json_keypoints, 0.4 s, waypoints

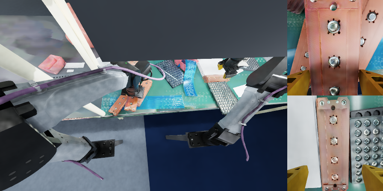R 408 -559 90, -2 -25 -97, -100 3 2, 68. L 271 90 104, 21 0 -98, -22 -98 -5, 62. Camera 44 71 557, 42 -8 -90, -8 -100 5
{"right": {"points": [410.7, -528.9, 206.6, 452.1, -560.1, 89.7, 363.8, -557.6, 91.1]}, "left": {"points": [246.0, 90.2, 221.3, 262.1, 50.2, 102.0, 279.8, 130.4, 105.9]}}

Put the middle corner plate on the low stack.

{"right": {"points": [410.6, -528.9, 206.6, 452.5, -560.0, 89.6, 363.3, -557.5, 91.1]}, "left": {"points": [273.8, 61.6, 233.5, 293.6, 28.9, 117.9, 312.4, 65.6, 118.1]}}
